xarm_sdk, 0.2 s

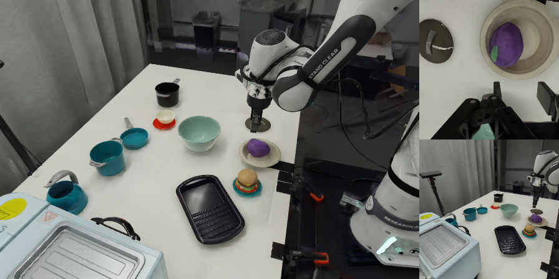R 390 -241 175, 5 -24 -97, -12 96 -25, 48. Camera 327 517 751, 21 -73 -65, -96 -28 0
arm.set_servo_cartesian([390.5, -240.6, 174.6, -165.6, 1.1, -172.9])
arm.set_gripper_position(462)

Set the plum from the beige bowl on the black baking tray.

arm.set_servo_cartesian([376.0, -257.7, 142.0, -164.0, 0.5, -176.7])
arm.set_gripper_position(845)
